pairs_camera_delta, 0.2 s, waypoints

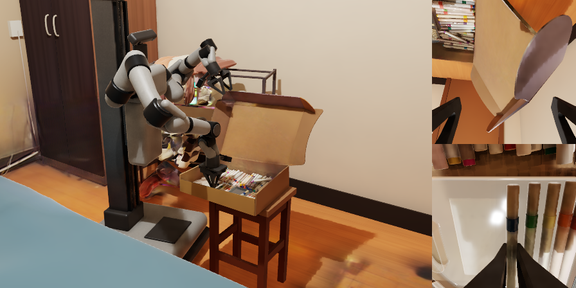R -11 170 1876, 1 93 37, 81 21 -55, 9. L 47 -242 2038, 53 84 8, 37 -31 88, 89. Camera 829, 0 -94 -34

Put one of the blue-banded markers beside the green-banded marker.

R: position x=+0 y=+2 z=+1 rotation rx=-0.2 ry=-0.3 rz=-0.4 grip=-9
